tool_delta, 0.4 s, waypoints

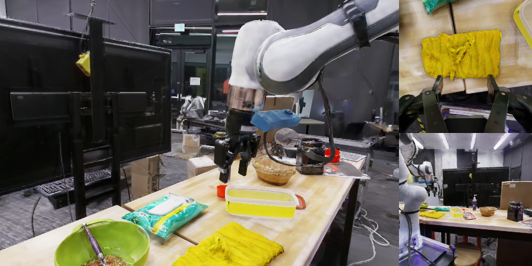R 89 208 575, -8 99 11, 73 -1 68, 66. Camera 420, 1 18 98, 100 -3 0

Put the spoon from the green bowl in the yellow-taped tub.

R533414512503507497501
